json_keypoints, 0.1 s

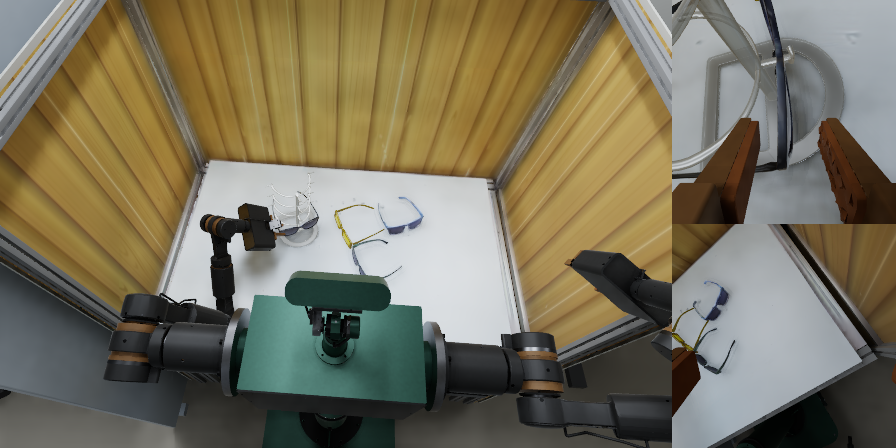R 179 -498 486, 55 0 -84, -51 -80 -33, 72. L 470 207 90, 40 -58 -71, -91 -31 -26, 23. Camera -179 0 1198, 53 2 -85, 7 -100 2
{"right": {"points": [113.9, -497.1, 586.1, 202.7, -460.9, 500.6, 156.3, -534.3, 470.6]}, "left": {"points": [421.7, 276.2, 176.0, 449.7, 200.2, 84.8, 489.4, 213.7, 96.1]}}

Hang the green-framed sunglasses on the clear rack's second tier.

{"right": {"points": [113.7, -497.1, 586.2, 202.6, -460.9, 500.8, 156.2, -534.3, 470.8]}, "left": {"points": [404.5, 263.9, 198.2, 431.1, 186.7, 107.2, 473.6, 201.3, 119.2]}}
